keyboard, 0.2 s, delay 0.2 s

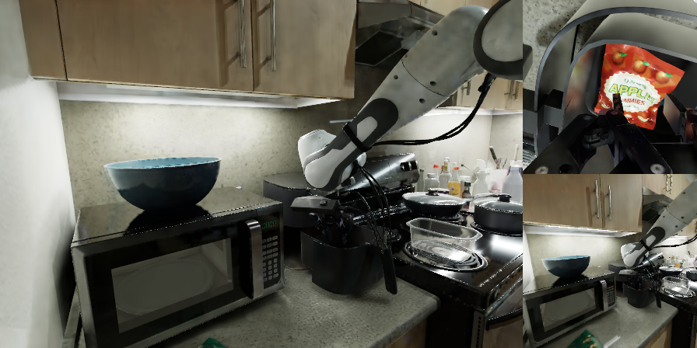R 226 329 758, 26 96 12, -73 12 68, 45. Camera 468, 0 15 99, 100 3 0

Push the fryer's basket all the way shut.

> d10 r33 s6 q2 x1
